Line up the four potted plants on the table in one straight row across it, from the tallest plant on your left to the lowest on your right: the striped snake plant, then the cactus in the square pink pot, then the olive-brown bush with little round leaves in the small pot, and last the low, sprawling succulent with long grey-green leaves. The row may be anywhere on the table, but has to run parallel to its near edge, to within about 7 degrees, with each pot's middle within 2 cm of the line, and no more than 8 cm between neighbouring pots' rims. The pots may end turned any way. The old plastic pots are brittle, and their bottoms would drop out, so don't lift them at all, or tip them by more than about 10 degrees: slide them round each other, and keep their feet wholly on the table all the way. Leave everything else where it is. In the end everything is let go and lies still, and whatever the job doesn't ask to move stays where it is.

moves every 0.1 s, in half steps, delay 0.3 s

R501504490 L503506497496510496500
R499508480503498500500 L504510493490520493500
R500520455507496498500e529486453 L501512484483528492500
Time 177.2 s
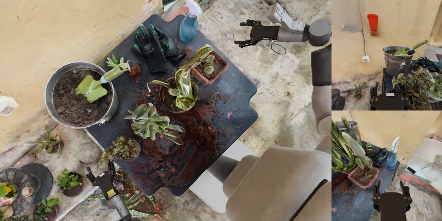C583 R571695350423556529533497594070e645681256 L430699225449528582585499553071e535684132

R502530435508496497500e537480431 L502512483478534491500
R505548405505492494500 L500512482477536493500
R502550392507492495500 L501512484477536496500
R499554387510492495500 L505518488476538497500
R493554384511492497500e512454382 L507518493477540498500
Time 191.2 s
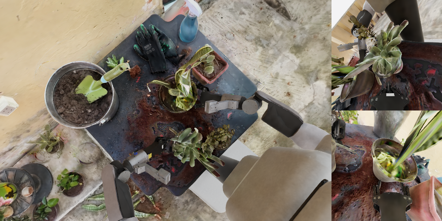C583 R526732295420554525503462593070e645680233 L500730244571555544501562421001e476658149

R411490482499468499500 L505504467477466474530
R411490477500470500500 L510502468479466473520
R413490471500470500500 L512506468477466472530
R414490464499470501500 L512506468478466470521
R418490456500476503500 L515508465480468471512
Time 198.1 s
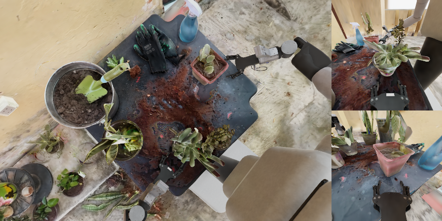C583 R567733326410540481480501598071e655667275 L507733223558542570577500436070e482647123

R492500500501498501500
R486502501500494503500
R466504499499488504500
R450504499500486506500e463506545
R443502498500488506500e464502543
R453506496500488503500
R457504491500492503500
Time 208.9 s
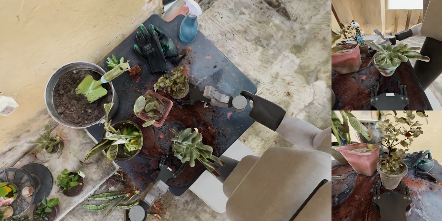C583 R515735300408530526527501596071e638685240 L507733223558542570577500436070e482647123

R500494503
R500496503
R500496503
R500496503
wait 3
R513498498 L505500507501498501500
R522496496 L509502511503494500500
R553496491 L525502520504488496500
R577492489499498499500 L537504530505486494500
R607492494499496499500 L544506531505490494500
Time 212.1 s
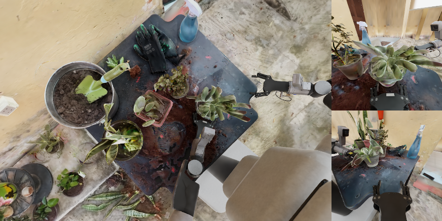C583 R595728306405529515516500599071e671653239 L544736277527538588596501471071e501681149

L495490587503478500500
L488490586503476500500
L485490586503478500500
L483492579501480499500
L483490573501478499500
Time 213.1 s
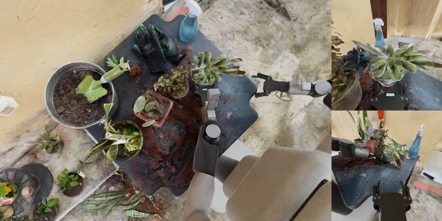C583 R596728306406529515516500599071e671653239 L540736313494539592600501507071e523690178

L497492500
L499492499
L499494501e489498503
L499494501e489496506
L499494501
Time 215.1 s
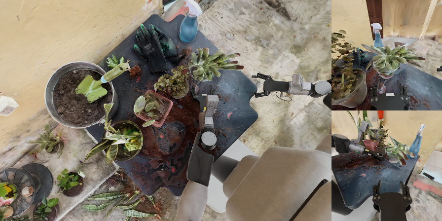C583 R596728306406529515516500599071e671653239 L539730303502539592600501498071e514688169

L498500469499504499500
L505504483
L502506491
L504506496
L504508496
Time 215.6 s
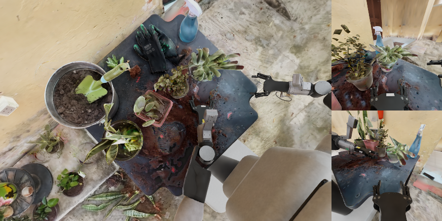C583 R596728306406529515516500599071e671653239 L537727292504539592600501496071e509687157

L504508496
L504508496
L503506497
L503504497
L501504499
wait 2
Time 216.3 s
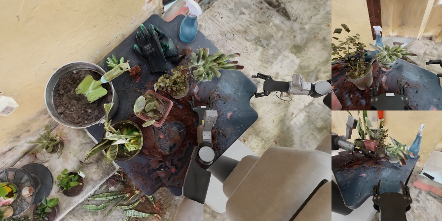C583 R596728306406529515516500599071e671653239 L538727291504539592600501495071e509686156

hold
hold
hold
hold
hold
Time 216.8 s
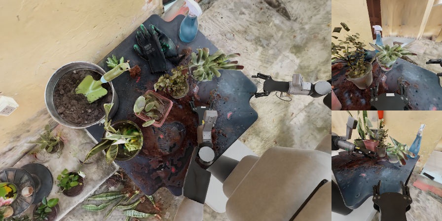C583 R596728306406529515516500599071e671653239 L538728291504539592600501495071e509686156

hold
hold
hold
hold
hold
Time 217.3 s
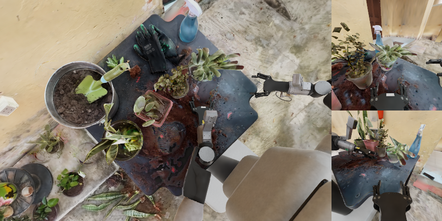C583 R596728306406529515516500599071e671653239 L538728291504539592600501495071e509686156

hold
hold
hold
hold
hold
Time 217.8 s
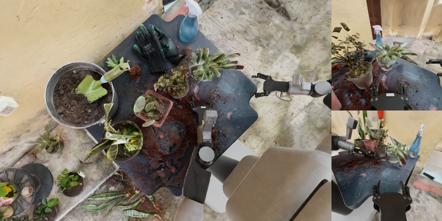C583 R596728306406529515516500599071e671653239 L538728291504539592600501495071e509686156

done
